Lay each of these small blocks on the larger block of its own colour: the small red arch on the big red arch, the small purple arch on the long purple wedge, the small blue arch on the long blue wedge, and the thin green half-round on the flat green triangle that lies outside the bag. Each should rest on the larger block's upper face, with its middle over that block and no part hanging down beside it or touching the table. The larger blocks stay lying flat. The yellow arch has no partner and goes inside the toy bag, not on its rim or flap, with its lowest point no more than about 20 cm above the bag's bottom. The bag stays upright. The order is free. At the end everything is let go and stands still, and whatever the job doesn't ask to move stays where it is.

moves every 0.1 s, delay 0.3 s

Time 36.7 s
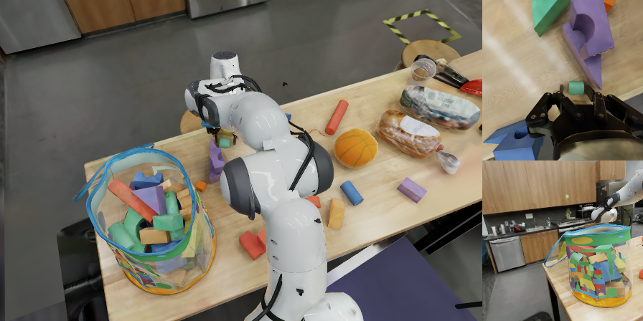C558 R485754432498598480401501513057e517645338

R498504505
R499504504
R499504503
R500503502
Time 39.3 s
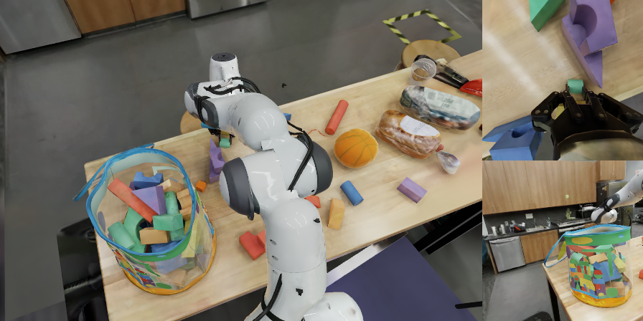C558 R485755434498599484401500512031e517644337

R514429467
R524437446498499500490
R531446427498498500490
R532466410498497500490
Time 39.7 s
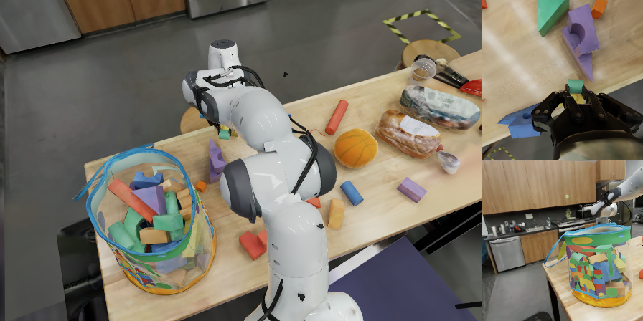C558 R485739434498599484401500512031e518639332

R531481400498496501490
R524499398499495501490
R517511402500495502490
R511527418501496502490
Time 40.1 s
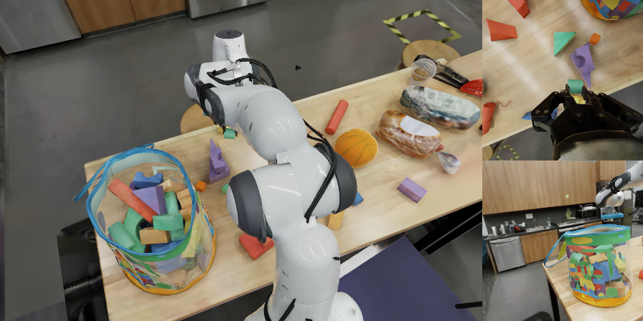C558 R491726420499599483401501511031e522628319

R505538434501496502490
R502542455501497502490
R500542471501498502490
R499533483
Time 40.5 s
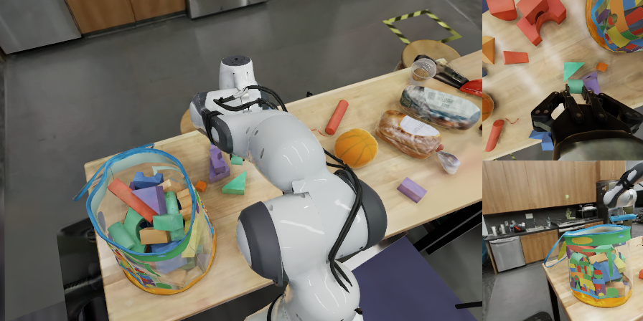C558 R497731395501598482400502509031e526619302

R498526490
R497519493
R497514495
R497509495499498502490
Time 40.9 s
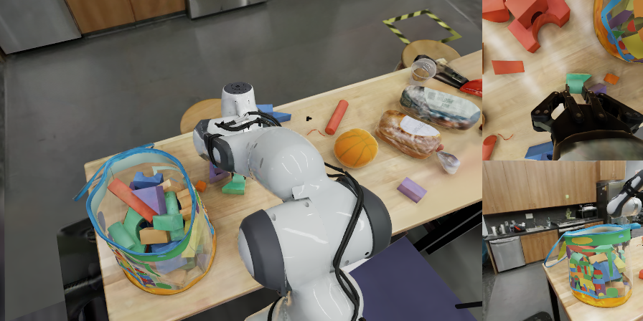C558 R498741389501599483400502508031e526619300

R497505495499498502490
R497503495500498502490
R497502496500498502490
R497502496
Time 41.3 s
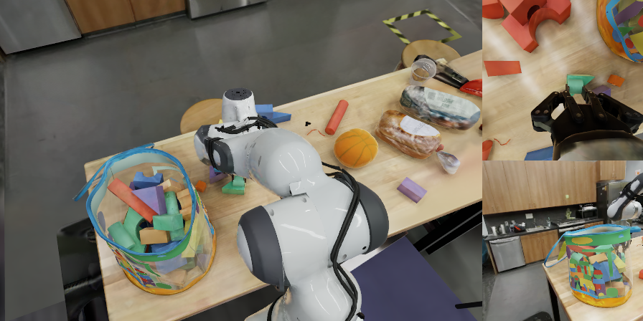C558 R498745389501599483400502508031e526619301

R497502495
R497501496
R499500497
hold
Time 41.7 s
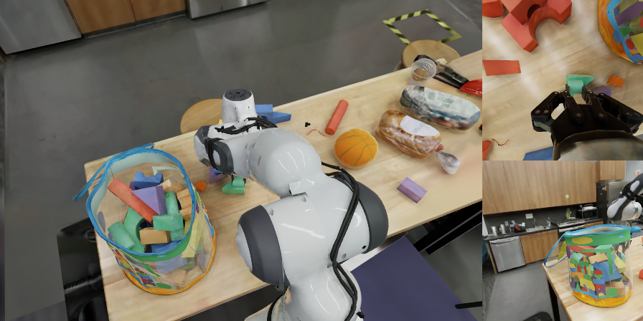C558 R497746389500599483400501507031e526619301

R502498500
R502498500
R501498500
R500498499
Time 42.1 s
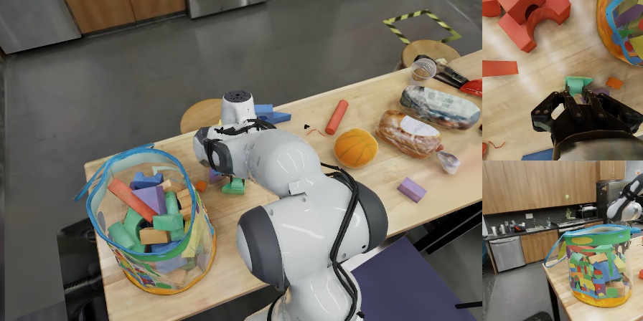C558 R497746388499598483400501506031e526619301

R500498499
hold
hold
hold
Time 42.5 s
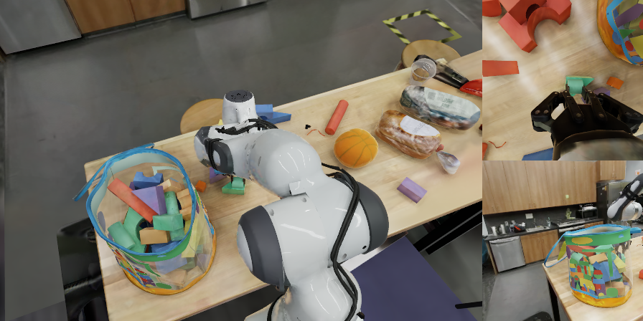C558 R497746388499599483400500506031e526619301

hold
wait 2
R500500500500500500525
R500500500500500500525
R500491500500500500525
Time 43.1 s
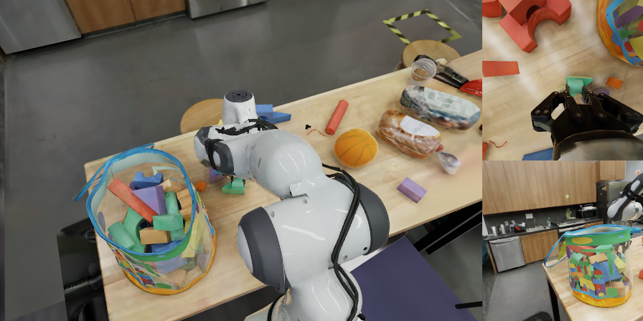C558 R497746388499599483400500506031e526619301

R500482500500499500517
R500466503500493500508
R500454505500486500500
R497452520501477500500
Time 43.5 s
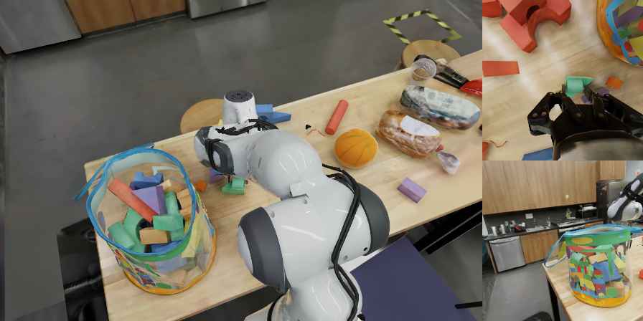C558 R497745388499599484400500506056e526619299

R496456535501471500500
R494469552501463498500
R494481564501458497500
R491493572500454496500
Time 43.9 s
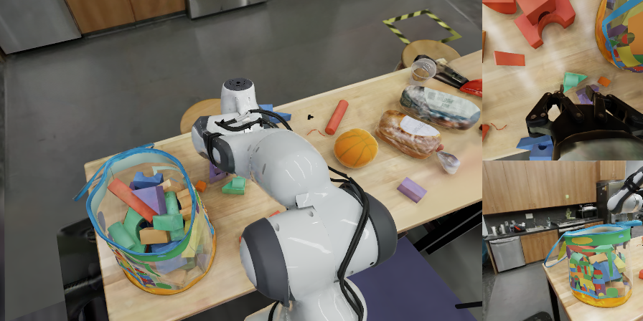C558 R496732392499599486401497489056e527618297

R488501576499452496500
R485505578498451495500
R482507579497451494500
R487511581497453493500
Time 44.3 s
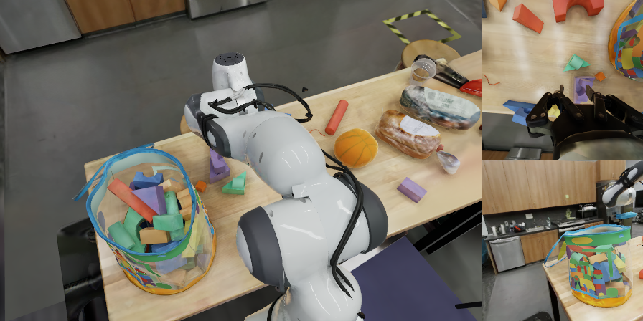C558 R493724408504600492415499447056e525621305

R492514583497455493500
R499518576497463494500
R503520569496470494500
R505522551497479495500
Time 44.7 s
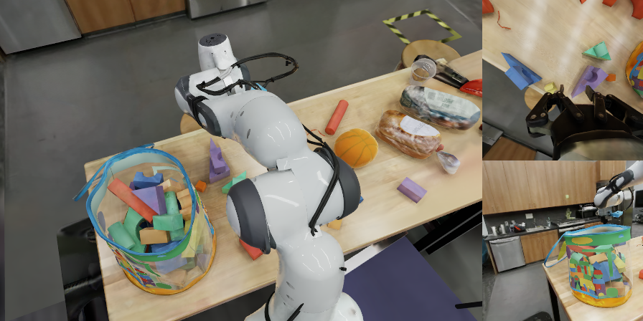C558 R489725428511599495450501413056e520630321

R505521536498486496500
R503516522498492496500
R502509513499495496500
R501504509499497496500
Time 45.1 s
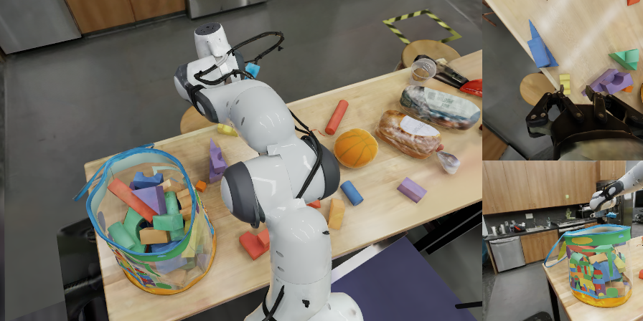C558 R490730443514599497473500404056e518639332

R501502507499498497500
R501503506499499497500
R502504506499499497500
R501505506499499497500
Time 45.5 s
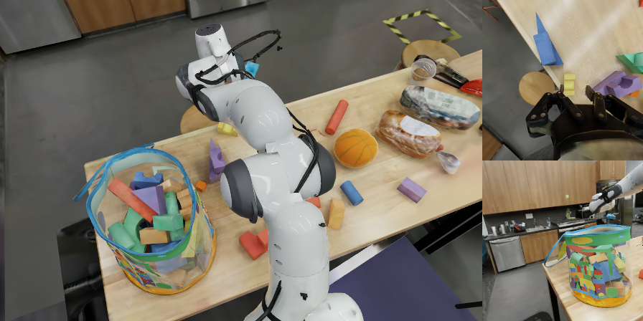C558 R490732445514599497476500403056e517642335

R501504505
R500502503
hold
hold
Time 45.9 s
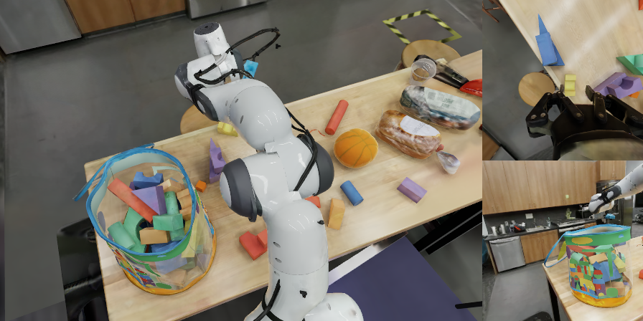C558 R490733446517599496477500403056e517644337

R499498498
R499498498
R500499498
R500499498
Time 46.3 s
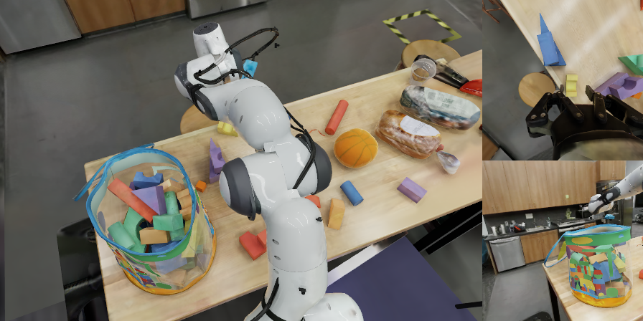C558 R490733447517598496477500403056e517645338

R500499498
R500499498
R500499498
R500499498
R501499498
R501499498
R501499498
R501499498
R501500498
R501500498
R501501498
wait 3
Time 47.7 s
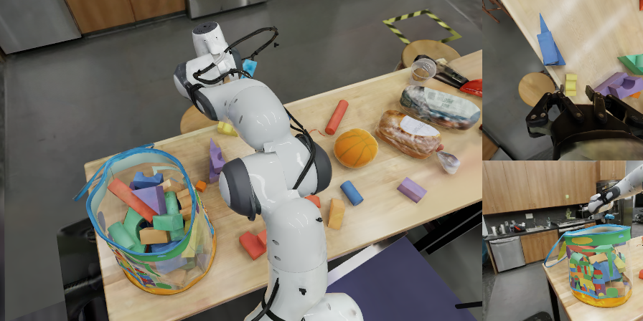C558 R490733446517598495478499403056e516645337

hold
hold
hold
R501507502501500500509
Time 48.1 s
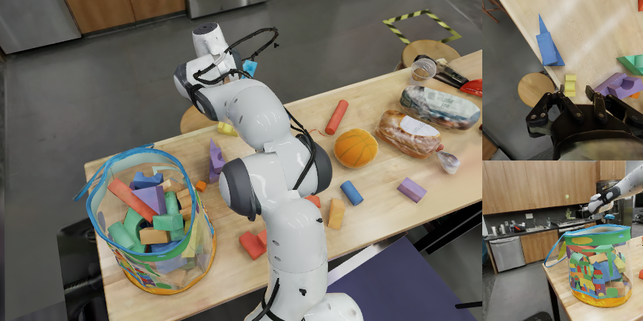C558 R490733446517598495478499403056e517644337

R502514501501500500509
R504528501501500500506
R506541500
R507545501
R507546502
R505536503
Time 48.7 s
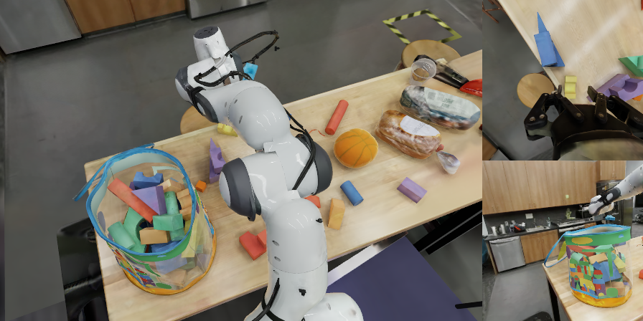C558 R492738445517598495478499402065e517645337

R503527505
R501516506
R500509507
R499506507
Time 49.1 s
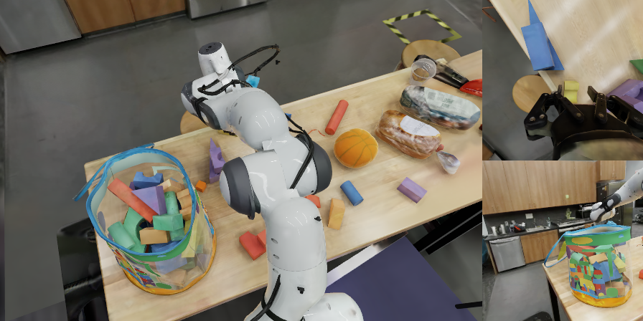C558 R494749443518598495478499402065e517646338

R499505507
R499505506
R499504504
R498503503
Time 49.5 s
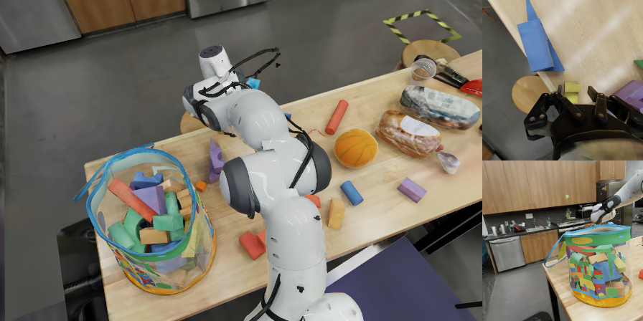C558 R494750444518598496478500402065e517646339

R497501503
R497499502
R498498502
hold
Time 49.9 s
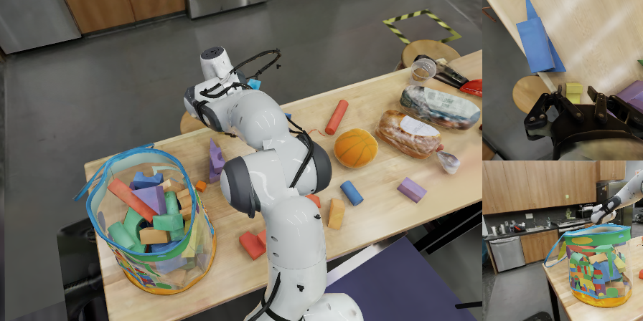C558 R494752445518598496477500403065e517647339

hold
hold
hold
hold
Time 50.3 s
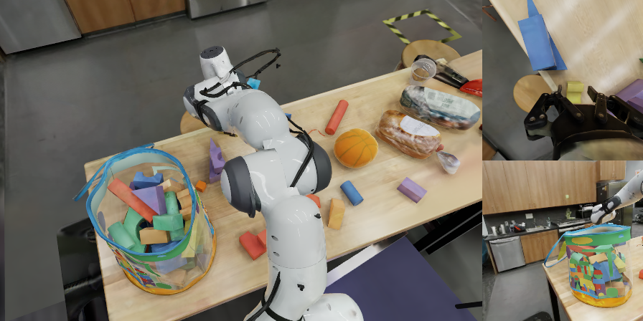C558 R493751445517598497478501403065e517647340

hold
hold
hold
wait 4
R500500500500500500460
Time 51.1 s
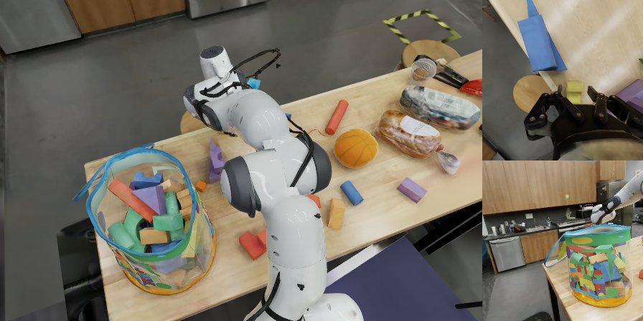C558 R494751445517598496477500403065e517647340

R500500500500500500460
R500500500500500500460
R500500500500500500460
R500500500500500500460
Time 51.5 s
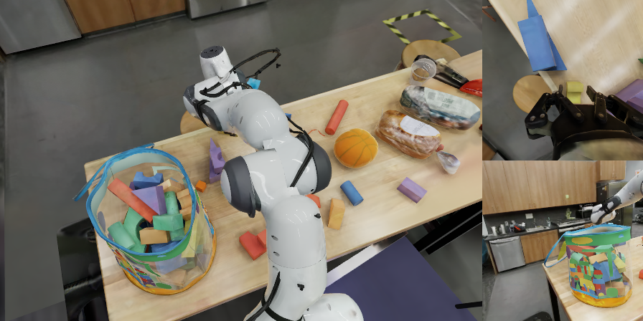C558 R494751445517598496477500403051e517647340

R500500500500500500467
R500491500500500500469
R500483500500500500469
R500461499500501501469
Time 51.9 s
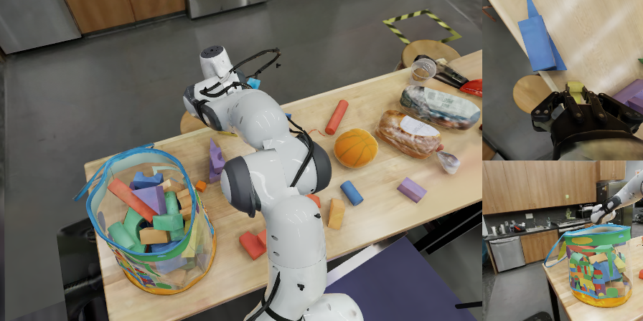C558 R494751445517598496477500403031e517647340

R500441498
R496423488499503502490
R492413478499504503490
R485415463498506504490
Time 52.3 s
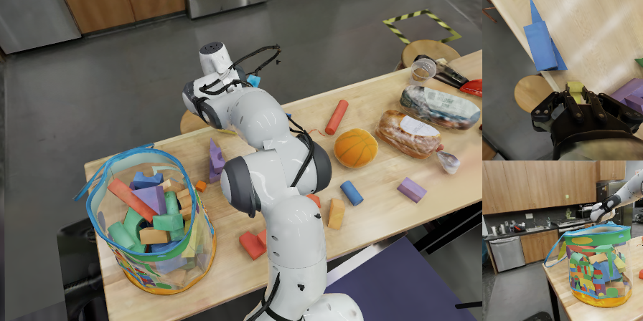C558 R494746446518598496477500403031e517646339

R481421451497507505490
R477430440497509505490
R475437433497510504490
R475443427496510504490
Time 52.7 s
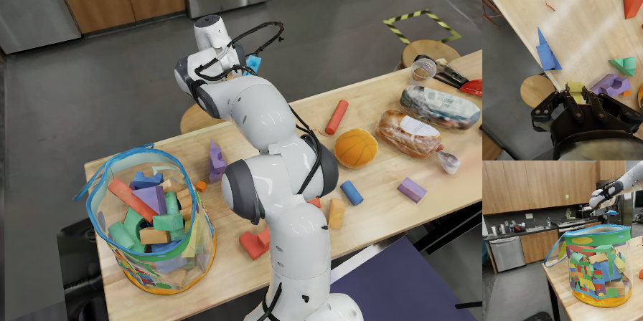C558 R492719440517598494472499404031e518638331

R474446423496510504490
R474448421496511504490
R474450421496512504490
R473452421496512504490
